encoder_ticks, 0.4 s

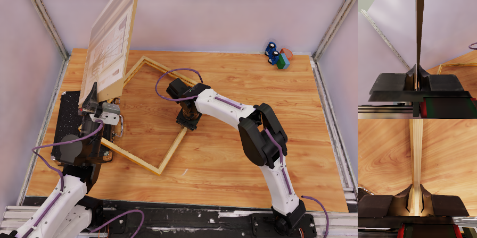R joints 43 126 101 -52 12 70, 345 11 35, 30 0 -95, -46 -88 -14, 21. L joints -14 43 19 50 -4 40, 306 265 331, 89 -15 43, 13 -82 -55, 6. Camera -171 12 950, 51 3 -86, 2 -100 -2
2539,3487,3200,1454,2183,2847,21,1889,2543,2261,2617,2000,2501,6

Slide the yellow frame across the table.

2454,3357,3068,1480,2146,2692,0,1889,2543,2261,2617,2000,2501,0
